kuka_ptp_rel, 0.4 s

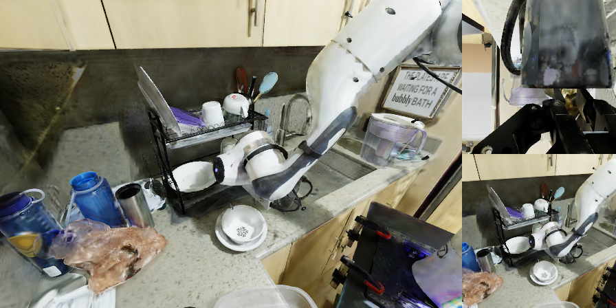R joints 15 29 6 -114 -50 87 152, 469 -34 320, -25 -89 -38, 96 -27 0, 18. Camera 277 528 725, 57 -64 -51, -75 -66 -1

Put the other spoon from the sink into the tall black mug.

PTP_REL {A1 0.58, A2 0.29, A3 -0.66, A4 0.48, A5 0.48, A6 -0.26, A7 -0.28}
GRIP(19.0)
